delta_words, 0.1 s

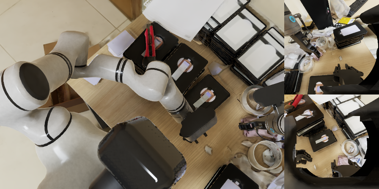R 342 939 212, -7 97 24, 95 0 30, 60. L 177 952 171, 44 86 -27, -78 22 -59, 28. Camera 1011, 0 95 31, 100 0 0

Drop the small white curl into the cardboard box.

R right 10 down 7 away 10 tipaway 0 open 2 L right 8 down 4 near 8 tipnear 1 ccw 1 tipleft 4 open 1
